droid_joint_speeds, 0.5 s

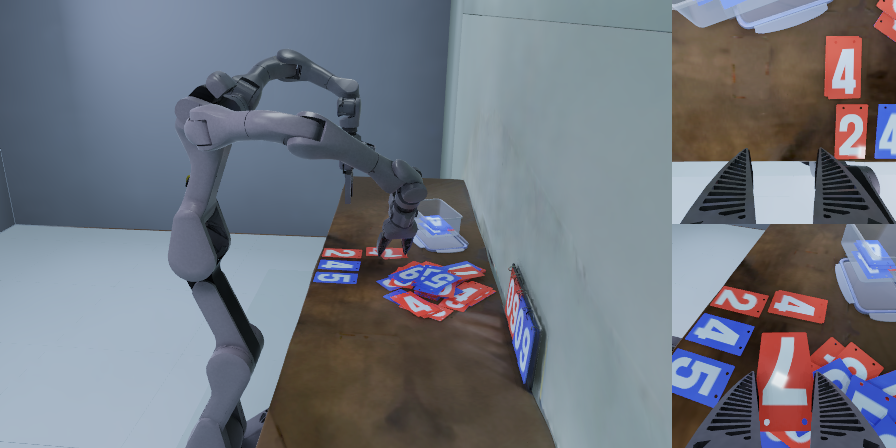R joints 29 -23 -134 -65 64 7 56, 538 1 92, -14 53 -83, 96 27 1, 75. L joints -82 68 167 -110 -156 58 48, 370 355 161, 0 0 -100, -1 -100 0, 86. Camera 535 -1768 830, -9 93 -34, 99 10 0

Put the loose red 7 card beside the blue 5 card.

[0.04, -0.08, -0.06, -0.05, -0.21, 0.35, 0.18, 0.40, 0.00, 0.00, 0.00, 0.00, 0.00, 0.00, 0.00, 0.27]
